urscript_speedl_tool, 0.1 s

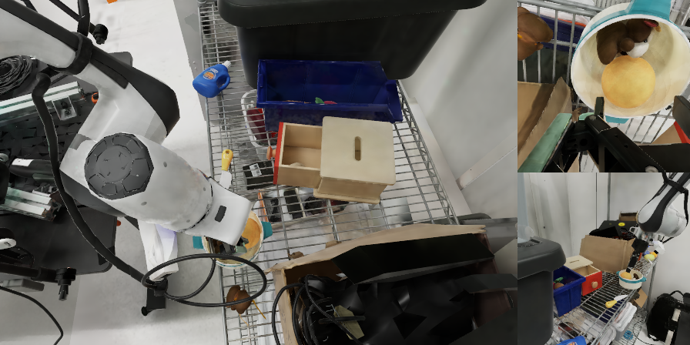R -47 619 199, 28 95 12, -35 -2 94, 68. Camera 713, -1 89 45, 100 1 0

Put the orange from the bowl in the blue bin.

speedl(in_tool([0.011, -0.002, 0.070, 0.00, 0.00, 0.00]), a=5)
rq_move(59)
